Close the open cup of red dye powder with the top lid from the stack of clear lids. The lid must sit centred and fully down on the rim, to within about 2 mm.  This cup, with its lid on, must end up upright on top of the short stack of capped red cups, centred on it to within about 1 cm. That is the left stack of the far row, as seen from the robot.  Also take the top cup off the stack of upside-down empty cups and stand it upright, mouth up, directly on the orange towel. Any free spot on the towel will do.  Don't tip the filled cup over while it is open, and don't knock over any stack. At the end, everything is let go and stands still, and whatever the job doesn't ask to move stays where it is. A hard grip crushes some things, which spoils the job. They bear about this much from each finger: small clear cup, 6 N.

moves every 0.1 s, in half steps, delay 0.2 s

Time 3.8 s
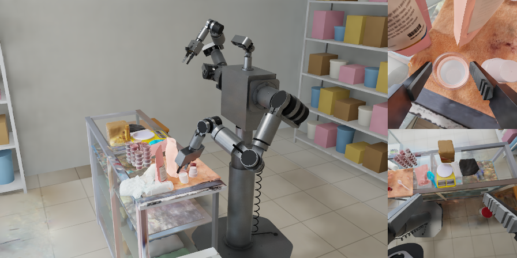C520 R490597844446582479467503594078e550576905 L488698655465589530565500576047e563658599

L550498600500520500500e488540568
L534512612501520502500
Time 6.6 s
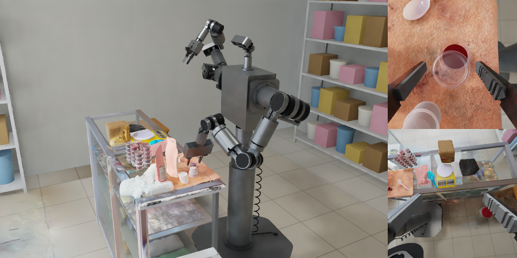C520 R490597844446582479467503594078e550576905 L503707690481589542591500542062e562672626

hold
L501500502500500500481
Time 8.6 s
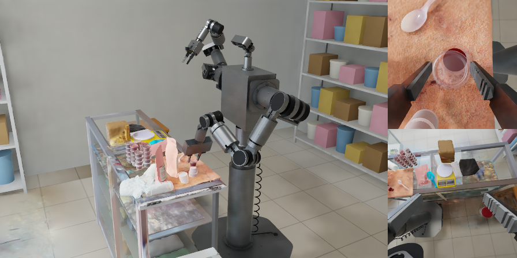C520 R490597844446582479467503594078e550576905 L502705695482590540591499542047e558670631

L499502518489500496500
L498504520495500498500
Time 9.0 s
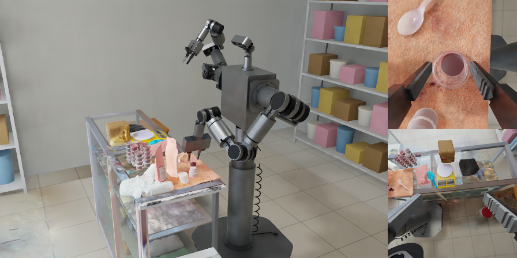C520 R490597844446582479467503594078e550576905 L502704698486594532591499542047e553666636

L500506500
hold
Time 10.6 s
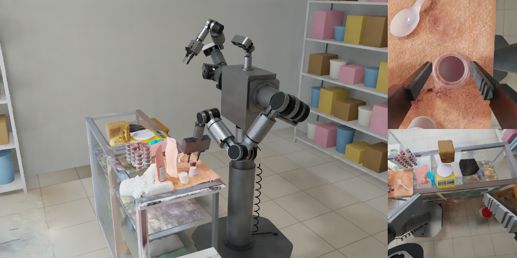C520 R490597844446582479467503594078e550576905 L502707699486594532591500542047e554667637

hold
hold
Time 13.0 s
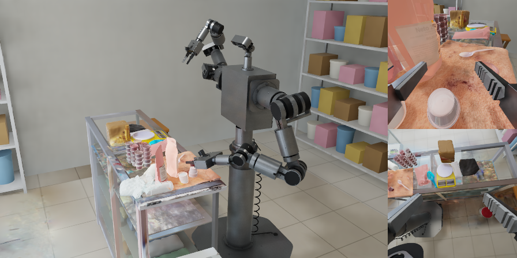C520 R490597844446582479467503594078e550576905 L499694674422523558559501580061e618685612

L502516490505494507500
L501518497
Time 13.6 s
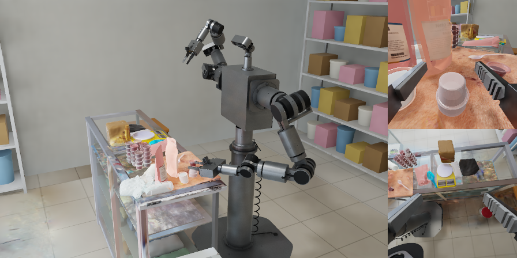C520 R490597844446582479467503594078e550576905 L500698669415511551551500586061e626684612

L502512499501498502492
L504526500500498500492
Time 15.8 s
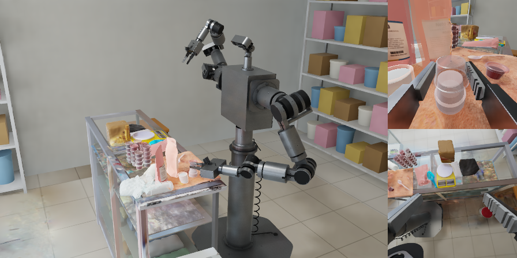C520 R490597844446582479467503594078e550576905 L501697669414510551550496586037e627684613

L516486502598494464500
L517488504599498466500
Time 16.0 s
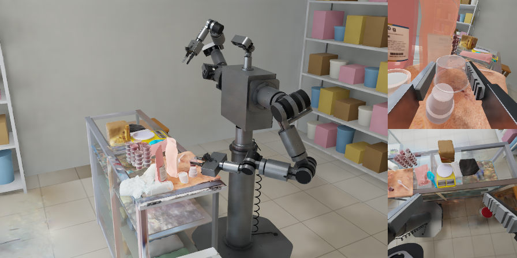C520 R490597844446582479467503594078e550576905 L502691670413504550546468583037e628684614

L516490502597500467500e467476434
L516490502597502467500e472484460
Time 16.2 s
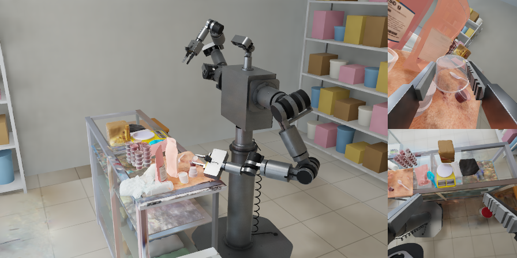C520 R490597844446582479467503594078e550576905 L504690671413497548537432563037e628682609

L519492503595500467500
L522498501594498465500
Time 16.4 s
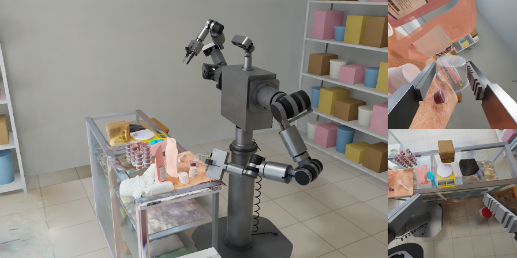C520 R490597844446582479467503594078e550576905 L506689671412490546526409531037e624680603

L526504500592494462500
L530508498590490461500e567518563
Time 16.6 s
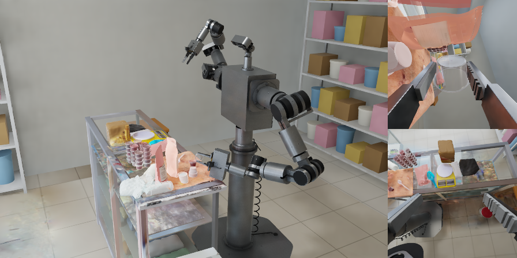C520 R490597844446582479467503594078e550576905 L508688671410486541514401495037e623680601

L533514496589482463500e586520591
L538522497585476465500
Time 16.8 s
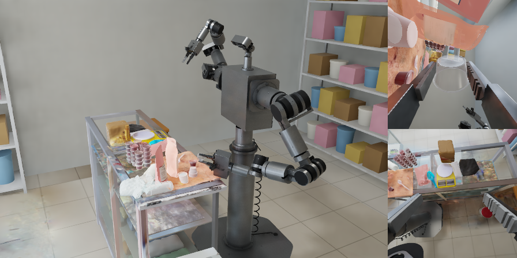C520 R490597844446582479467503594078e550576905 L511689671407486534499408461037e627681605

L538524497587472469500
L540524496588468472500e572496610
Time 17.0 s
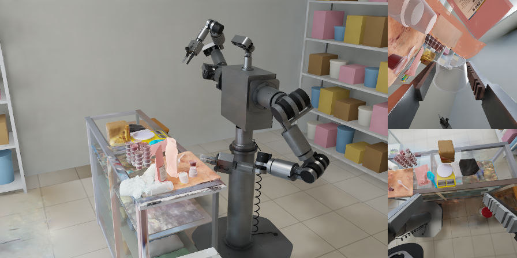C520 R490597844446582479467503594078e550576905 L515690670403490523492427432037e636683614

L538534497583468479500e562492613
L533544496576468484500
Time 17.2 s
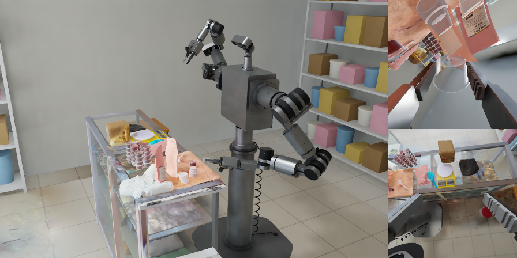C520 R490597844446582479467503594078e550576905 L519693670400496509494455411037e642683624

L519542498542480492500
L506540499514492498500
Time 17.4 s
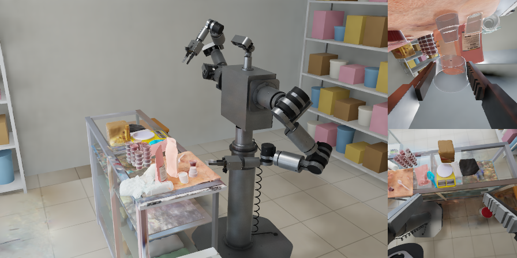C520 R490597844446582479467503594078e550576905 L523697669400502496504486401037e648682635

L502528499e507496525
L500518500e512492527
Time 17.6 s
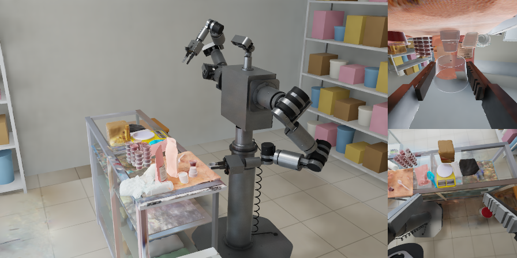C520 R490597844446582479467503594078e550576905 L525702670401506491509499400037e649682640

L501510502
hold
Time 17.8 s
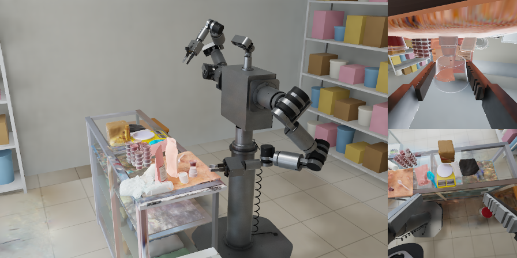C520 R490597844446582479467503594078e550576905 L524704669401506490510500401037e649682641

hold
hold
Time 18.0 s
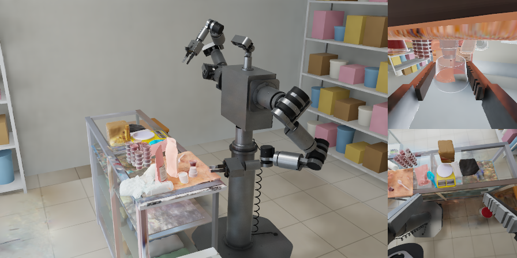C520 R490597844446582479467503594078e550576905 L524705669401506490510500401037e649682643

L502508499
L502516499
L499516498
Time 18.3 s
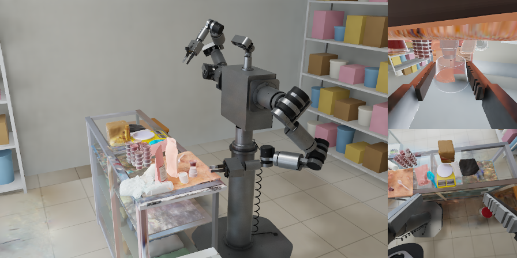C520 R490597844446582479467503594078e550576905 L524706669401506490510500401037e649682643

L499512498
L500512500e507496516
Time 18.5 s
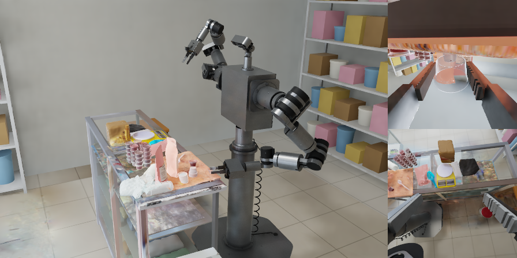C520 R490597844446582479467503594078e550576905 L525708669401506490510501401037e649682642

L500512500e507496521
L500506500
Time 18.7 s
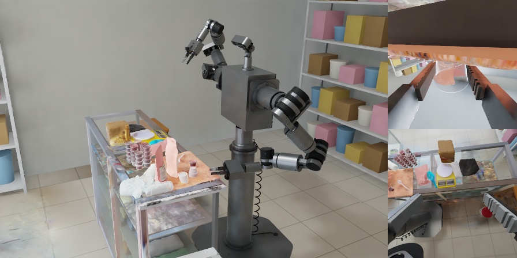C520 R490597844446582479467503594078e550576905 L525709669401506490510500401037e649682643

hold
hold
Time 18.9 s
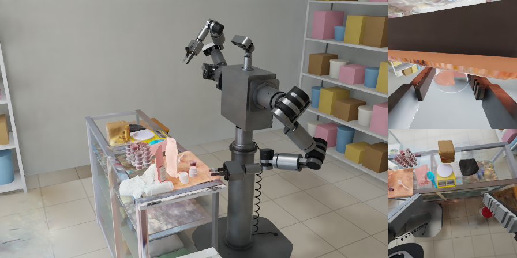C520 R490597844446582479467503594078e550576905 L524710669401506490510500401037e649682644

hold
L500500500500500500518
L500500500500500500518
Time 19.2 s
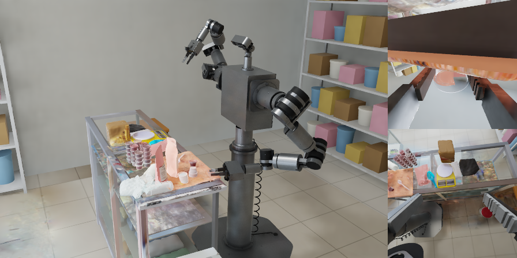C520 R490597844446582479467503594078e550576905 L524710669401506490510500401037e649682644

hold
hold
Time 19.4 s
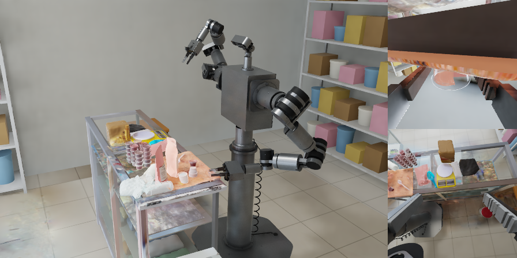C520 R490597844446582479467503594078e550576905 L524710669401506490510500401053e649682644

hold
hold
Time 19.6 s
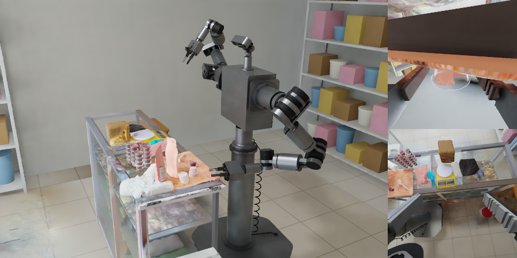C520 R490597844446582479467503594078e550576905 L524710669401506490510500401055e649682644

L516494502
L532486503
L547474503
L557464506
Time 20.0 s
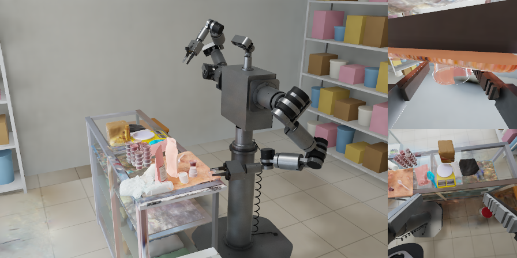C520 R490597844446582479467503594078e550576905 L527709669401506490511500401055e651681644

L546468506e551462513
L534474503e543466518
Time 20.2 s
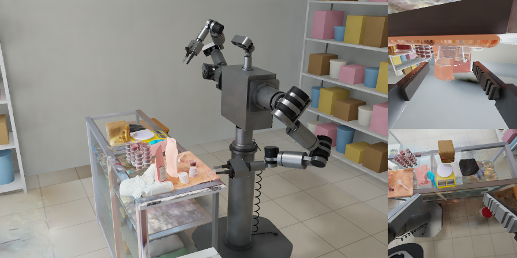C520 R490597844446582479467503594078e550576905 L532705670401506489511500401055e656678644

L518488501
L505498502
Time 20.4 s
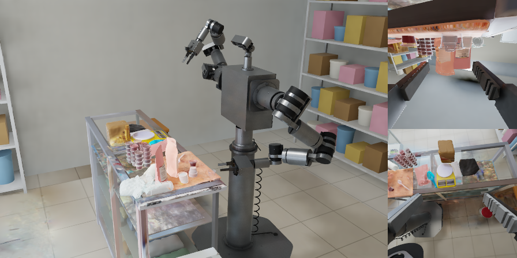C520 R490597844446582479467503594078e550576905 L537702670401506490510500401055e661674645

hold
hold
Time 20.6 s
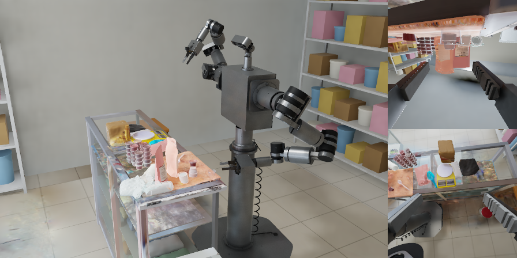C520 R490597844446582479467503594078e550576905 L538701670401506489511500401055e663673645

R491510480500504500500
R482520460502510499500
R470536430503516497500
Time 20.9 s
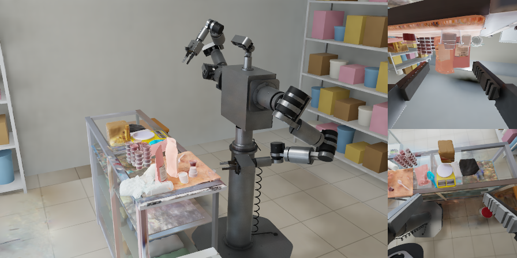C520 R489597843446581479468503595078e550575905 L538701670401506489511500401055e663673645

R459548407503520497500
R454554396503522497500
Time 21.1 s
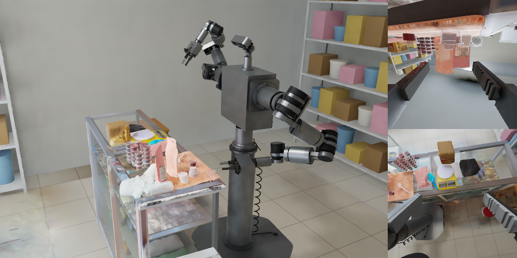C520 R487600837445582481473504596078e549570901 L538701670401506489511500401055e663673645

R452556390503522497500e490378362
R454558389505520496500e485388336
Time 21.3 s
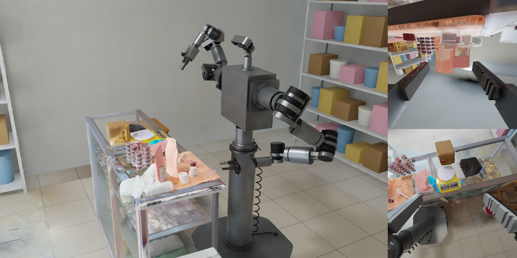C520 R482605827445582487482504598078e548558892 L538701670401506489511500401055e663673645

R456558390503520497500
R461562386503516497500
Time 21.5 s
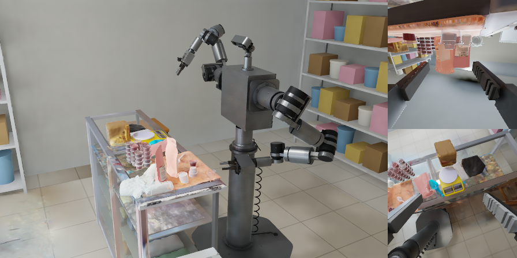C520 R477611814445583492491503599078e546546877 L538701670401506489511500401055e663673645

R466564386504512498500
R472568386503508501481
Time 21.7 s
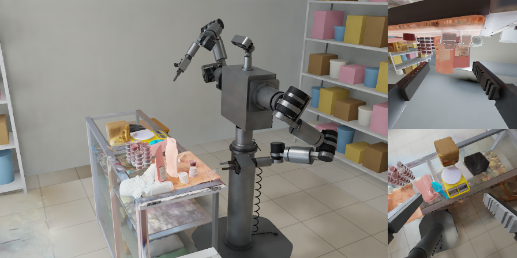C520 R472618802446584496499503600078e542537858 L538701670401506489511500401055e663673645

R476570384503504501481
R485570385503498501495
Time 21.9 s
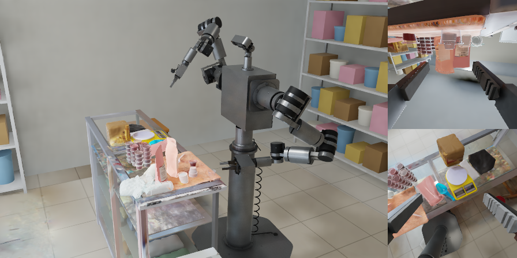C520 R468625789446584499503503600071e537534839 L538701670401506489511500401055e663673645

R492572386503494503500e486534362
R498574385502486505500e495542373
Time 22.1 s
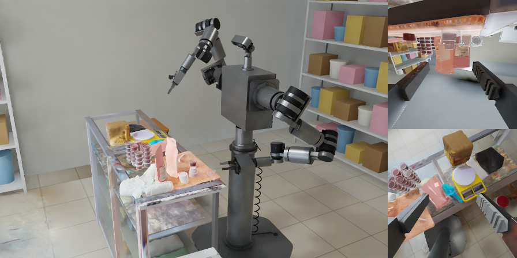C520 R466632777445584500504502600061e534535823 L538701670401506489511500401055e663673645

R507576386502482505500
R517578388501474508500
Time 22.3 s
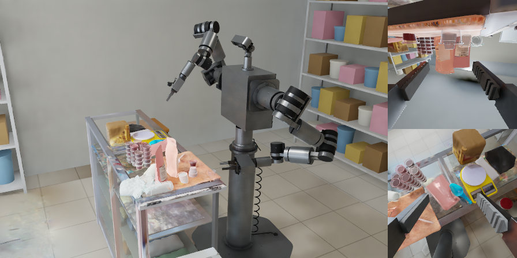C520 R465640764444583499501502600061e532539808 L538701670401506489511500401055e663673645

R526580390500468511500
R536578393499460512500e412548458
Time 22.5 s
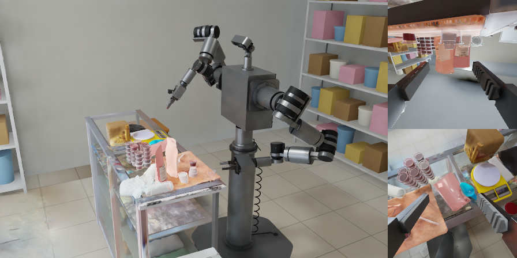C520 R466648751442581495493502600061e532545797 L538701670401506489511500401055e663673645

R543580394500452511500
R550582391497448514500
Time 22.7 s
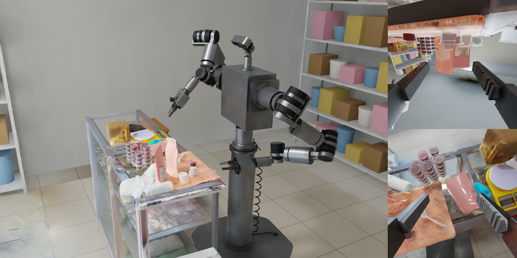C520 R468656739439578487482502598061e529551789 L538701670401506489511500401055e663673645

R552582394495450513500e377614462
R555582397496448511500e390626467
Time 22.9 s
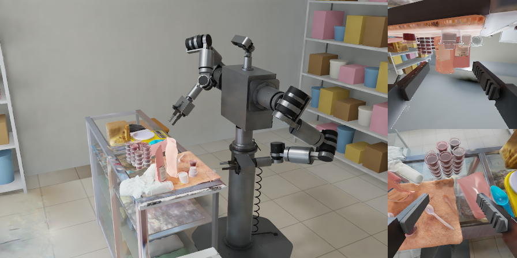C520 R473665728439575475464501593061e517558785 L538701670401506489511500401055e663673645

R560584402495446509500
R573582418493434505500
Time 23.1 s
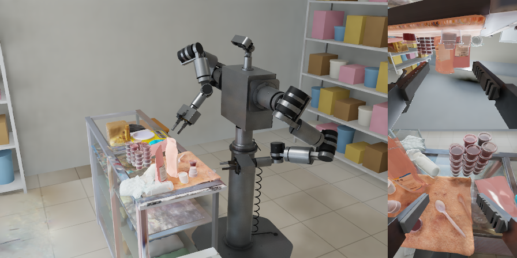C520 R479673716441571462446500584061e505570781 L538701670401506489511500401055e663673645

R586578432495424504500
R578564459497432503500e429596531
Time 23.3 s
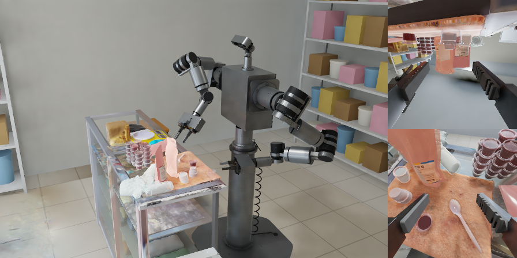C520 R486682705450569448428500570061e497583778 L538701670401506489511500401055e663673645

R567554484500440500500e426588545
R539540494499466498500
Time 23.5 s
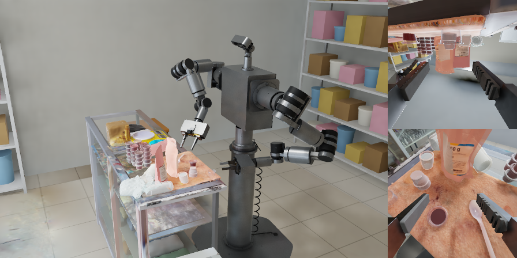C520 R495690699465567434411500546061e491592780 L538701670401506489511500401055e663673645

R515530500500488500500
R506524499
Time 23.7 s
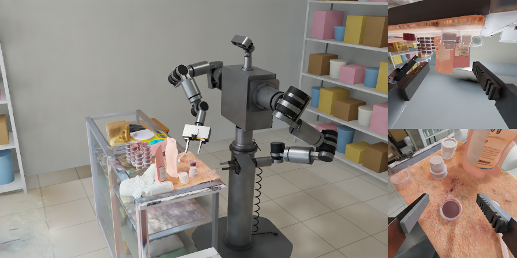C520 R501695698479567429404500529061e485600783 L538701670401506489511500401055e663673645

R502520499e487536510
R502510499e488528512
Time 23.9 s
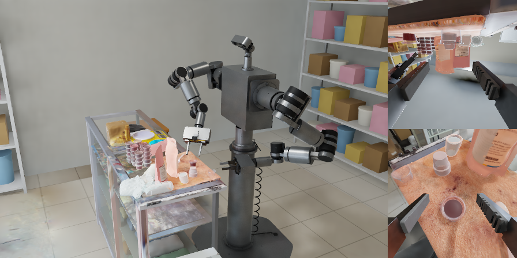C520 R502698697481567428403500526061e483604784 L538701670401506489511500401055e663673645

hold
hold
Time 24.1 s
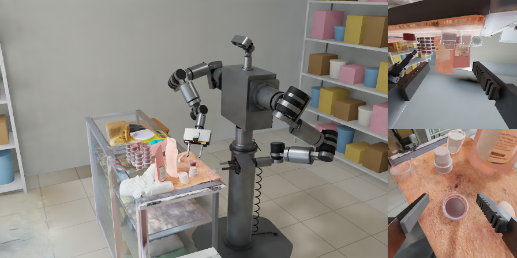C520 R503700697482567428403500524061e482607785 L538701670401506489511500401055e663673645

hold
hold
